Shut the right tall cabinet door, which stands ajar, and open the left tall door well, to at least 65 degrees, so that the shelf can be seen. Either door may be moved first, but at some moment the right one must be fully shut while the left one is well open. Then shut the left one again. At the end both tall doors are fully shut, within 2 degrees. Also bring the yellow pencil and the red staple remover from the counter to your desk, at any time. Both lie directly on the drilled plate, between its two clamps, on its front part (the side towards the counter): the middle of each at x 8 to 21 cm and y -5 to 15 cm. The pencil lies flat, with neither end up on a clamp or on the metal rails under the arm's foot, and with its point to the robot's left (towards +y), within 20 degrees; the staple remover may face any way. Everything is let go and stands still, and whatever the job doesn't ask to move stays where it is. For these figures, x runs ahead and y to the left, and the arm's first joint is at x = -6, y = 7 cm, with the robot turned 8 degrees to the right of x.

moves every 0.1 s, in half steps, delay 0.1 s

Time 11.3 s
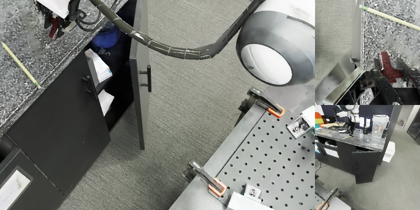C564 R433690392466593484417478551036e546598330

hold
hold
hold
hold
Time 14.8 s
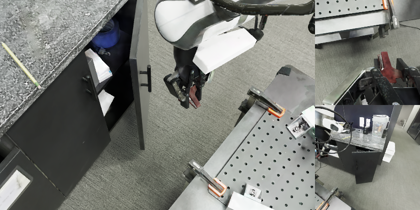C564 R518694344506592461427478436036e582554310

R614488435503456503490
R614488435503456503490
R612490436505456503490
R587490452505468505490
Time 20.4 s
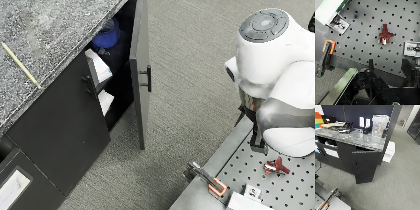C564 R556694324524597490467499406053e609546281

hold
R486500528509502502493
R475500556517502502493
R464502581523504503494
R471504567517504502500
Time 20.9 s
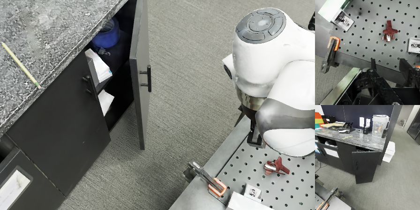C564 R555693326524597494467502406045e608546281

R470510571517504502493
R466512578519504503493
R460514588523504503493
R469514567517504502500
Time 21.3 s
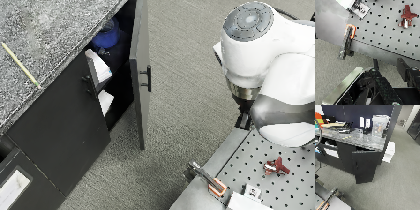C564 R550693339524597506466514407038e603546285

R467518568516502504494
R463520575516502504494
R459522586518502506495
R467520566514504505500
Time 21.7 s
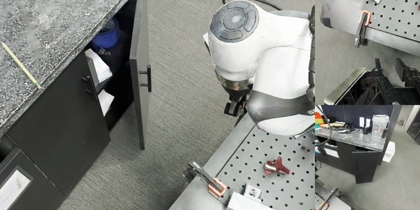C564 R545694349523596517465524409032e598547291

R467526566512504505493
R464530571512502505493
R458534580514502505494
R468530563508502506500
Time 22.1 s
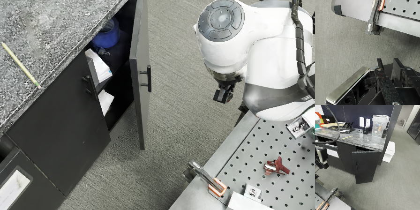C564 R540695360523594525464532412025e593548299

R467536566506502507495
R466540572508502506494
R464544581510502508495
R472538562506502507500
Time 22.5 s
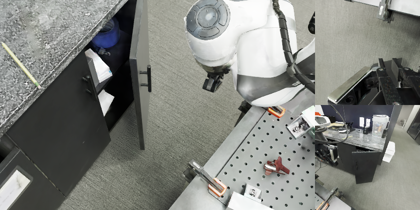C564 R536698368522593530464536414020e588551307

R470544563504500507494
R467548568504500507494
R463552577504500507494
R471546559501500506500
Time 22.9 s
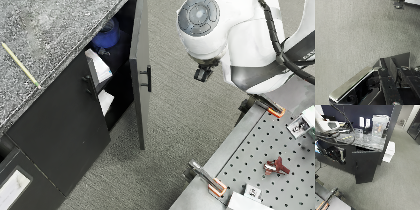C564 R531703380520591535462540417015e583556316

R469550559501498506495
R466554562502498508495
R461558569504496509500
R470548555502498508500
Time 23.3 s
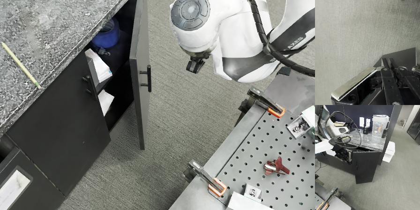C564 R527709389518591538461542418009e579561324

R466554554502496508500
R458556556502496510500
R452560563503494512500
R463550550500496508500
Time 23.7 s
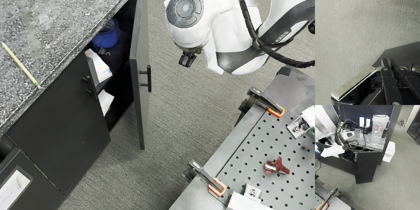C564 R522715398514591540461542418009e574568330

R459554549500494510493
R450558549501490512493
R443562553502488516494
R457554542501492512500
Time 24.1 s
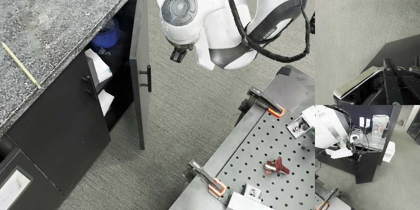C564 R516721405509591541461541418002e571575336

R451556535501490514500
R439558529500486518500
R427562528501482522498
R444552522500486518498
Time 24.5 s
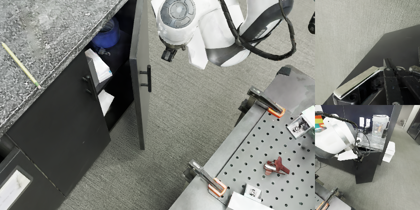C564 R508728410500590543462539416002e567583341

R440554517500484518498
R431554513499482521498
R420556511500480525498
R441546510498486519498
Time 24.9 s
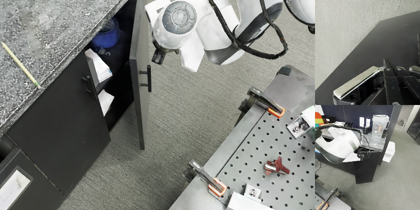C564 R498734412488590543464536414002e563592344

R437542513498492517498
R426536516498496519498
R430526515498496517498
R424520517500502516498
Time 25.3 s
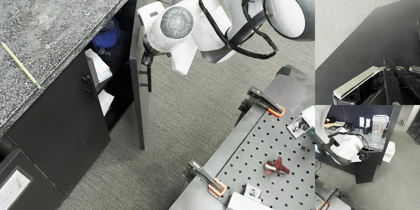C564 R489739414479588542464533413002e559601346

R418516518498508517498
R406510519498514517498
R400510520498516517498
R399510523498518515498
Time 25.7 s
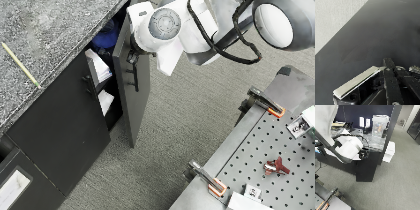C564 R478741416475586544456530415002e557607346

R395508526498516515498
R441512494494516510498
R489516466493516504498
R533520449489518497498
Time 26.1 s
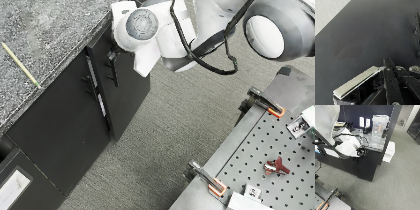C564 R465741417473585545445525420002e555613346

R535518432485516498514
R529512415481514498513
R522504412482512500511
R502498409480508503514
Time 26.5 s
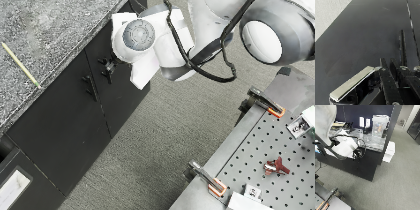C564 R466745409476588542439520423014e553613344

R488496408481504505512
R481496414481502507510
R491496436485502506500
R495498446485500506513
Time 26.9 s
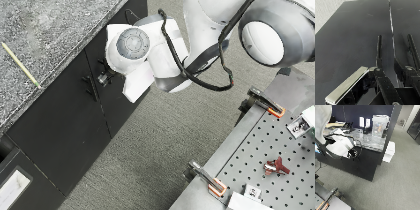C564 R461746397474590535437512423028e551611343

R496498451487500505513
R497498453487500505511
R498500457489500505500
R499500463488500503500
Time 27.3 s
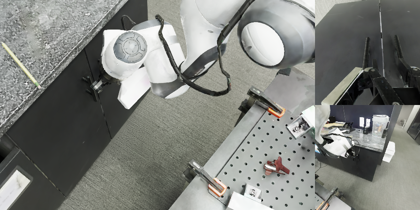C564 R458746391471590532436507423041e551611342

R502502467490500502500
R503502470490498502500
R504504472492498502500
R504504472490498502500
